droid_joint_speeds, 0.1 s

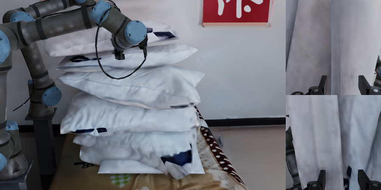R joints -89 -99 -68 -138 155 -40, 469 -193 670, -24 91 -35, 12 -33 -93, 53. L joints -54 -76 -90 -146 25 43, 442 165 673, 32 -90 -30, 12 -28 95, 52. Camera 487 -1535 950, 7 93 -35, 100 -8 0

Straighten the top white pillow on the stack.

[0.06, 0.08, -0.11, 0.17, 0.03, 0.16, 0.39, -0.07, 0.02, -0.03, 0.14, -0.04, -0.13, 0.40]
